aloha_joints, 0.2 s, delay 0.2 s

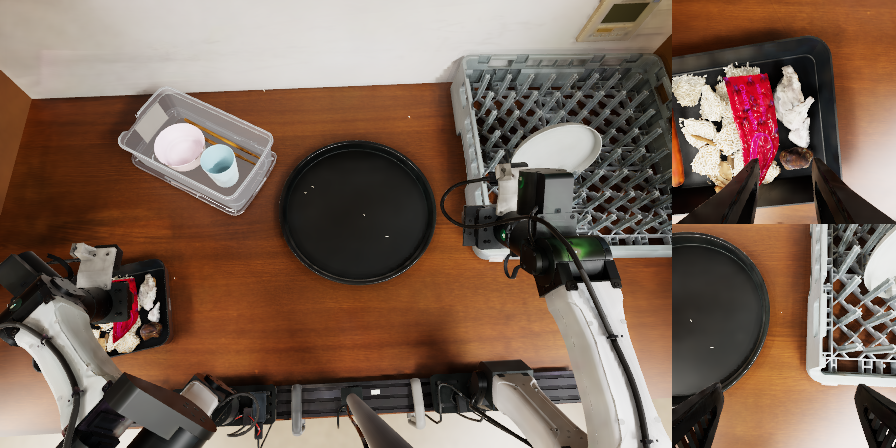R joints 0 63 59 -52 0 0, 287 -250 227, 56 -1 -83, 0 -100 1, 85. L joints 50 76 54 -54 10 46, 195 427 132, 27 5 -96, 4 -100 -4, 34. Camera 26 34 897, 36 -2 -93, -5 -100 0
[0.870, 1.335, 0.938, -0.947, 0.166, 0.795, 0.36, 0.002, 1.101, 1.030, -0.910, 0.005, -0.003, 0.90]

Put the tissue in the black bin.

[0.934, 1.273, 1.083, -1.064, 0.051, 0.251, 0.38, 0.003, 1.101, 1.030, -0.910, 0.005, -0.003, 0.89]
